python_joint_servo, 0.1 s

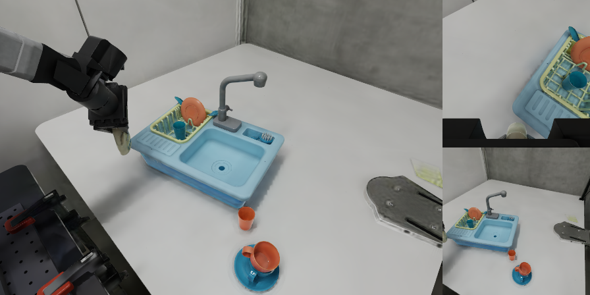R joints 11 102 60 -14 -24 -31, 382 127 176, 41 50 -76, 77 -64 0, 23. Camera 214 -394 568, 53 51 -68, 70 -72 0
arm.servo_j([0.201, 1.787, 1.055, -0.252, -0.418, -0.548])
arm.gripper.move(0.023)

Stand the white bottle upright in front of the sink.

arm.servo_j([0.283, 1.675, 0.893, -0.103, -0.242, -0.268])
arm.gripper.move(0.012)
